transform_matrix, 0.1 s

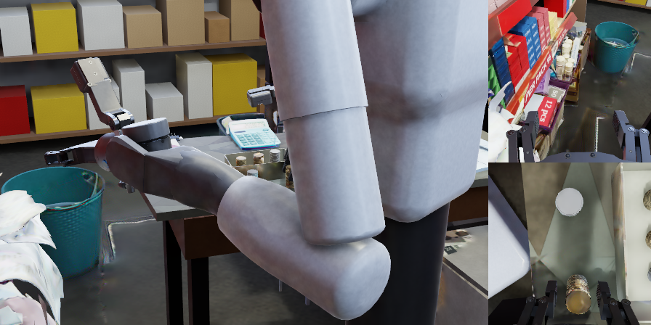R 376 -233 35, 18 25 -95, 81 -58 0, 39. L 464 215 178, 94 -16 -29, -16 -99 2, 72. Camera -447 791 569, 63 -68 -37, -73 -68 0
right matrix: 0.557 0.812 0.176 0.376 0.772 -0.584 0.251 -0.233 0.306 -0.004 -0.952 0.035; gripper: 0.039
left matrix: 0.288 -0.158 0.944 0.464 -0.024 -0.987 -0.158 0.215 0.957 0.023 -0.288 0.178; gripper: 0.072

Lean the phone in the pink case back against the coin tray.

right matrix: 0.560 0.810 0.177 0.376 0.769 -0.587 0.252 -0.233 0.308 -0.005 -0.952 0.063; gripper: 0.043
